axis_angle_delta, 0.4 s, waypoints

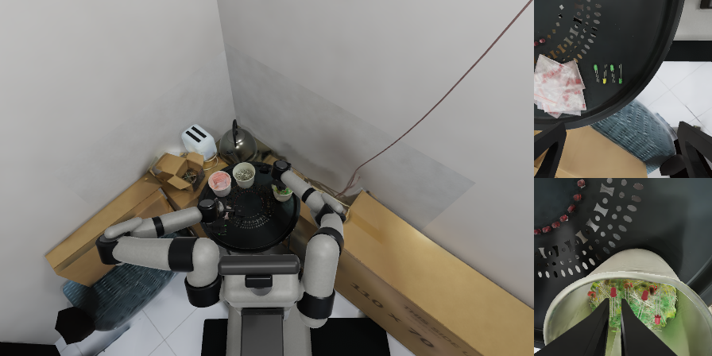R 506 -63 68, -9 12 -99, 90 -41 -14, 9. L 299 186 164, 0 1 -100, -100 -2 0, 89. Camera -172 -37 1305, 51 3 -86, 1 -100 -2

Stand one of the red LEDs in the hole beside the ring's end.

right position: 0.0 0.1 -0.3; rotation: 0.76 -0.57 -0.31 0.1; gripper: 1.0
